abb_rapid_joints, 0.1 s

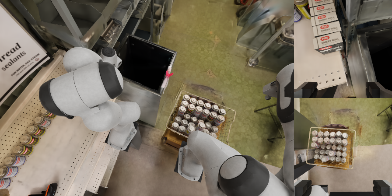R joints -11 -36 -18 -139 -11 104 23, 311 -454 429, 0 0 -100, -1 -100 0, 78. L joints 28 -19 13 -169 38 157 -25, 278 463 186, 4 25 -97, 97 -24 -3, 62. Camera -137 25 1029, 37 14 -92, 36 -93 0
T_ROB_R: MoveAbsJ [-10.9,-36.1,-18.2,-139.0,-11.2,104.1,22.8], vmax, fine, tool0;
T_ROB_R: g_MoveTo 77.8;
T_ROB_L: MoveAbsJ [27.5,-18.9,12.5,-169.1,38.0,157.4,-25.4], vmax, fine, tool0;
T_ROB_L: g_MoveTo 61.8;

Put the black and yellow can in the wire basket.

T_ROB_R: g_MoveTo 77.9;
T_ROB_L: MoveAbsJ [30.9,-19.0,15.9,-169.3,42.5,158.6,-25.4], vmax, fine, tool0;
T_ROB_L: g_MoveTo 63.3;
